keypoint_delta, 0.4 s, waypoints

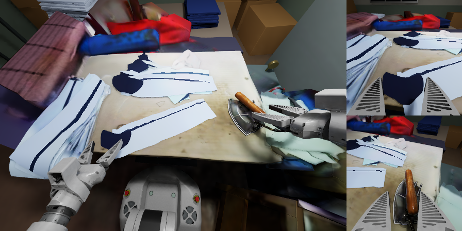R 340 420 219, -29 71 64, 92 1 40, 75. L -305 486 115, -3 54 84, 100 -1 4, 111. Camera 561, -4 90 44, 100 4 0

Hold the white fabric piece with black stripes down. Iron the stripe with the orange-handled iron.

R512501511496500501505498504 L500501500495500501504499501
